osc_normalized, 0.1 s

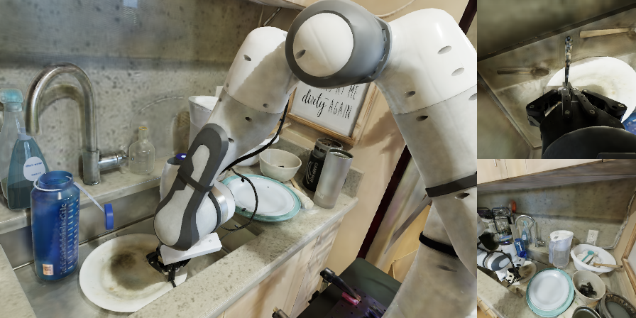R 502 149 35, 0 0 -100, 26 97 0, 7. Camera 40 518 661, 58 -70 -41, -71 -69 17

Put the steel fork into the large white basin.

[0.004, -0.002, 0.046, 0.000, 0.000, 0.000, 1.00]
